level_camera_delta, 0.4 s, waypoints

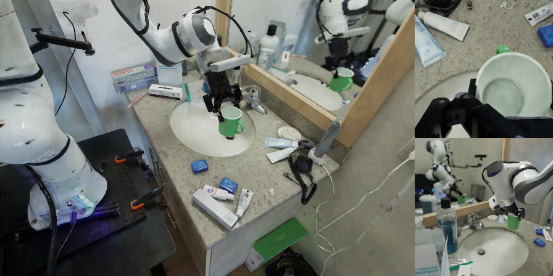R 90 459 559, 37 77 -53, -79 -4 -61, 76. Camera 589, 2 71 70, 100 -2 0

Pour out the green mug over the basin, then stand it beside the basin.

R547495444506496499460
